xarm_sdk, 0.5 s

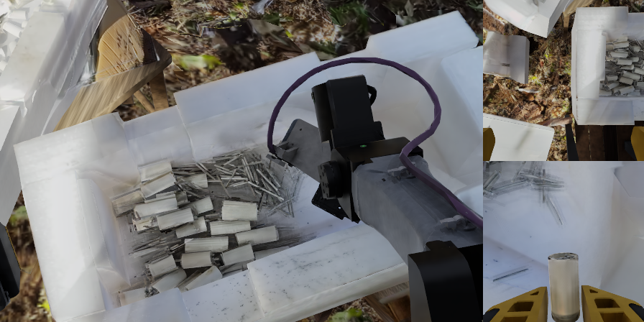R 340 -243 98, 31 -29 -91, 57 -70 42, 20. L 279 193 378, 47 -1 -88, 0 -100 2, 93. Camera 67 8 887, 40 -14 -91, -33 -94 0
right.set_servo_cartesian([340.0, -243.3, 97.7, 155.2, -3.0, 40.5])
right.set_gripper_position(181)
left.set_servo_cartesian([279.3, 193.4, 377.6, 178.8, -28.0, 0.8])
left.set_gripper_position(850)

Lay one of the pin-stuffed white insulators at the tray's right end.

right.set_servo_cartesian([347.0, -312.9, 110.2, 149.4, -5.2, 23.7])
right.set_gripper_position(145)
left.set_servo_cartesian([279.3, 193.4, 377.7, 178.8, -28.0, 0.9])
